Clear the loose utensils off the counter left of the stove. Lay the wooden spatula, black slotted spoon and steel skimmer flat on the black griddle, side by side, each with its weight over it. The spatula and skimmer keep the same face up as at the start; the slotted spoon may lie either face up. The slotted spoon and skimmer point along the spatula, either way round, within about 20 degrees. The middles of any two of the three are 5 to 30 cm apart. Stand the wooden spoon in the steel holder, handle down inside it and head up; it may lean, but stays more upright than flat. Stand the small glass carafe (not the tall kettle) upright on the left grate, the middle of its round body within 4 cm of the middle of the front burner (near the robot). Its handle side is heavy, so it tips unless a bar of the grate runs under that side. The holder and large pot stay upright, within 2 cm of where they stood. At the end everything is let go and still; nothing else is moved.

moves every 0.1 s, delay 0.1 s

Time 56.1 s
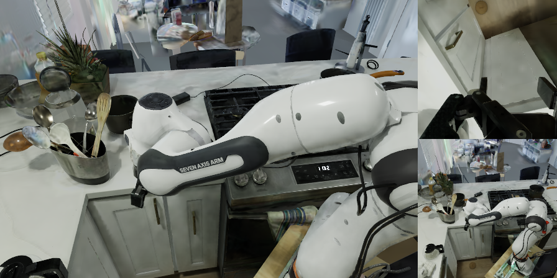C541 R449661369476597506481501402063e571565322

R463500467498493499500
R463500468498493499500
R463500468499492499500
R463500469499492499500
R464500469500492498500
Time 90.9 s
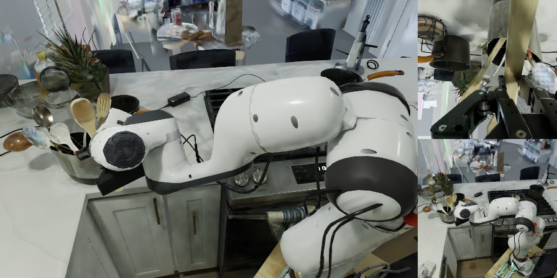C541 R417631396450554568419500441022e556566321

R487469519520501515490
R487467519520501516490
R486467518520501516490
R485467517520500516490
R484471517519500515490
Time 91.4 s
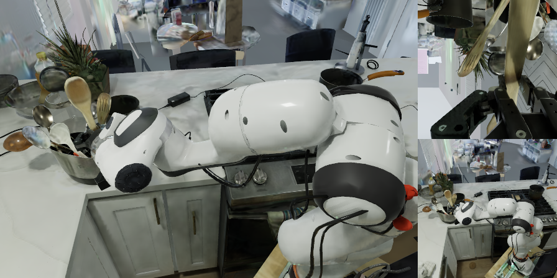C541 R414622404445526579418502443022e552567320

R483475518518500515490
R483482519516499514490
R482489520514499513490
R482500522512499512490
R482510523511499511490
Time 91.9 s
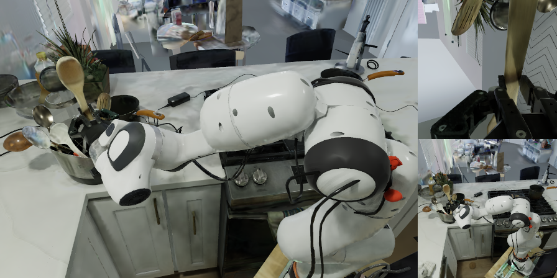C541 R409608411444487582417503444022e550568332

R485525518505499507490
R488537511
R490540503
R493536498
R495532495500500497490
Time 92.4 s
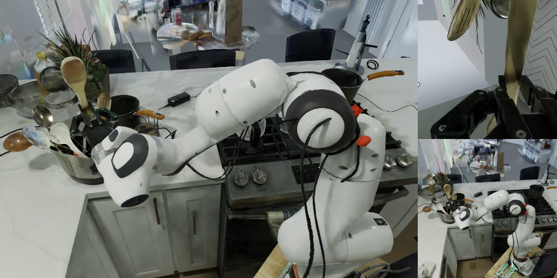C541 R406612418446475580418498443022e547572355

R496531495501500496490
R497534496501500496490
R497537497501500496490
R497541497501500496490
R497544497500500496490
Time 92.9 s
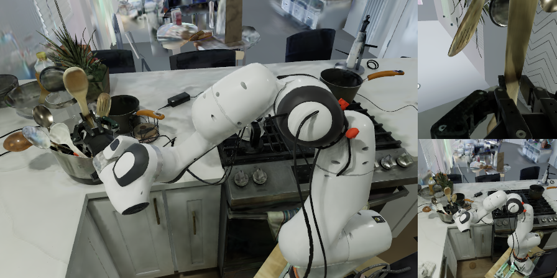C541 R405618417446475580418498443022e545574360

R497546497500500497490
R497547496500500497490
R496547496e480514510
R496547495e479514507
R495544495
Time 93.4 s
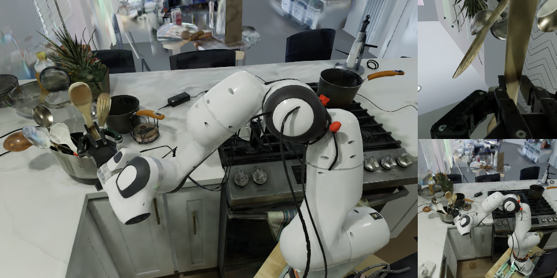C541 R404631418446475580417498444022e540580367

R495539494
R496531495
R496529496e485507498
R496526496e485506495
R495524496
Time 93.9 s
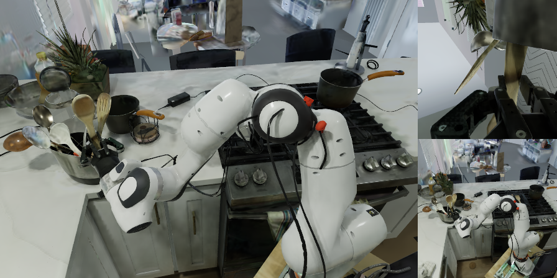C541 R404640418446475580417498444022e536583369

R495520495
R495520496
R496521497
R495523497e486505494
R495523497e486504492
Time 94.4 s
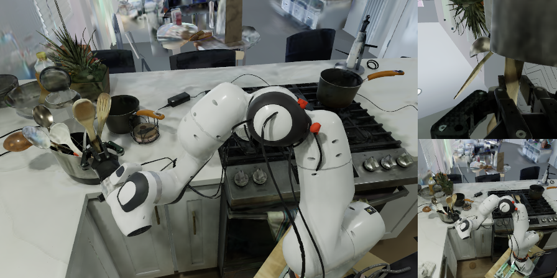C541 R403643417446475580417499444022e534584369

R496519496
R497515496
R498512497
R499512498
R500512498
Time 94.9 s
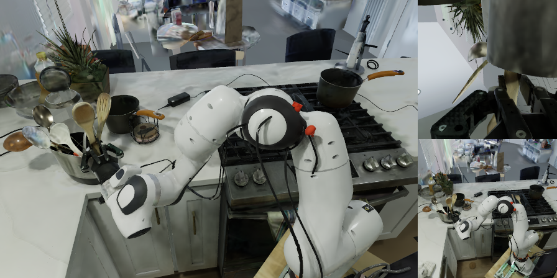C541 R402646417445474580418499443022e531585367

R500513497499500497490
R500511497
R500509498
R500506499
R501505500
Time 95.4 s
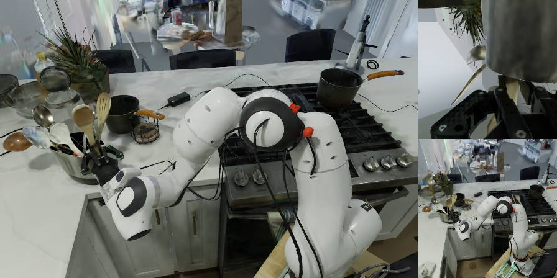C541 R402647416445475580418500443022e530585367

R501505500
R501505500
R501505500
R501505500
R501505500
R501505500
R501505500
R501505500
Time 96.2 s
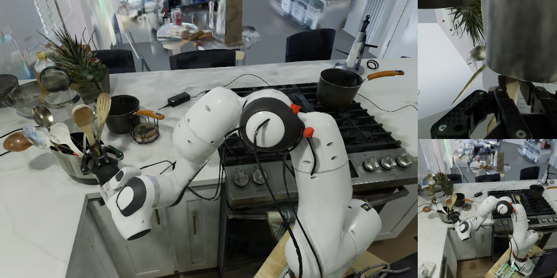C541 R402648416445475580418500443022e530585366

R501505500
R501505500
R501504500500500499514
R501504500500500499510
R501504500500500499521
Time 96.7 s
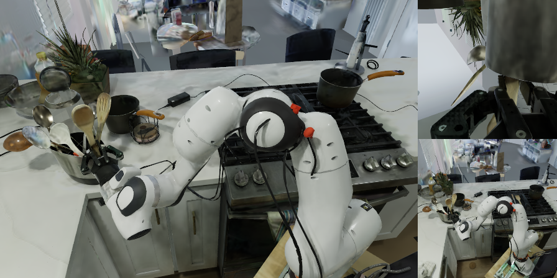C541 R402648416445477580418500443025e530585366

R500499499501500501514
R503494493502500502509
R507495485e500493487
R514495475e503488480
R520494467
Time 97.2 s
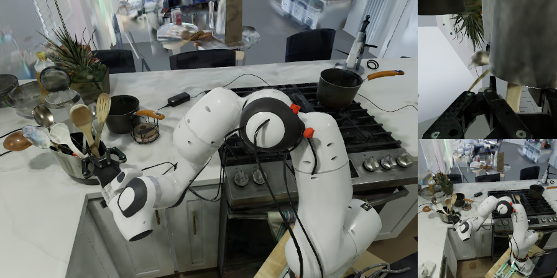C541 R403650416444478580418500443043e530584365

R525493462
R529491461
R530489462
R529485466503501503500
R523481473504501503500
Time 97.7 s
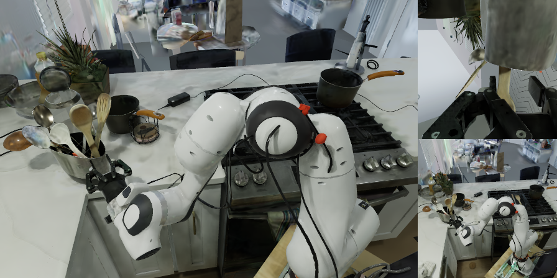C541 R410653403444480580418501443043e532580358

R519480477504500503500
R517480481504500504500
R515481483504500504500
R513481485504500504500
R511482486504500504500
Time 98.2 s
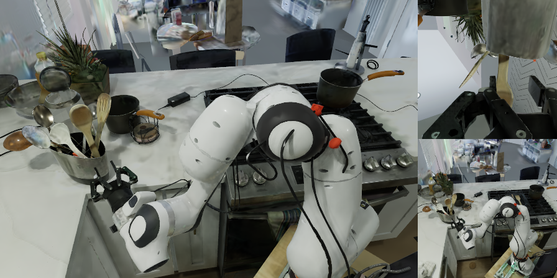C541 R416653396444481580418501443043e534577353

R510482487504501504500
R509482487504501504500
R509482487503500504500
R508482488503500504500
R507481491503500504500e507496496
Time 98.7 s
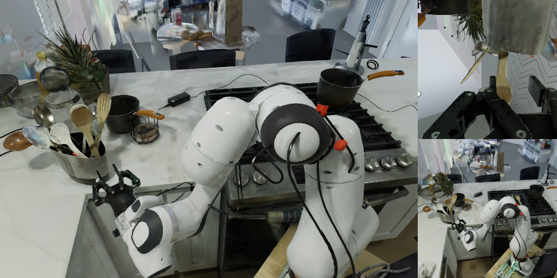C541 R418653393444481580418501443043e535576351

R505482493504500504500e506497498
R504483496504501504500
R504484499504501503500
R503484499503501503500
R502484499503501503500
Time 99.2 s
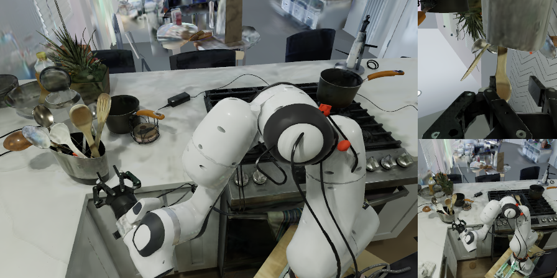C541 R419652391444479580418501443043e536575351

R502487499503500502500
R501491499
R501494499
R500497499
R499498499
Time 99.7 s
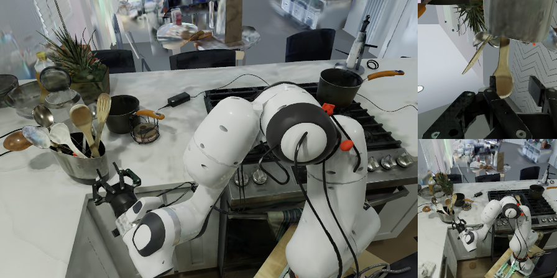C541 R420649391445477580417500444043e536575350

hold
hold
hold
hold
hold
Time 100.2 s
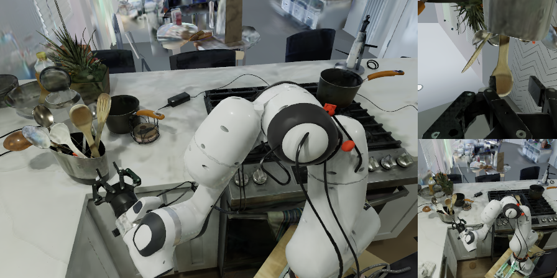C541 R420648390445476580418500443043e537575350

hold
hold
hold
hold
hold
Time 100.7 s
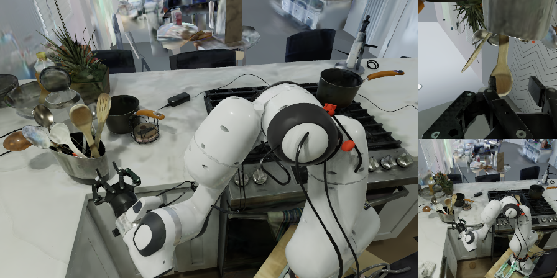C541 R420648390445476580418501443043e537575350

hold
hold
hold
hold
hold
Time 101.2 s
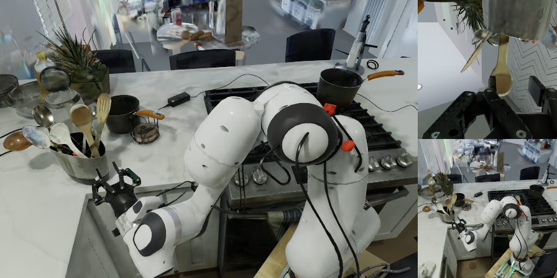C541 R420648390445476580418501443043e537575350

hold
hold
hold
hold
hold
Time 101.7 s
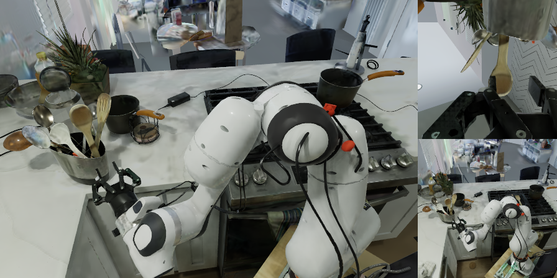C541 R420648390445476580418501443043e537575350

done
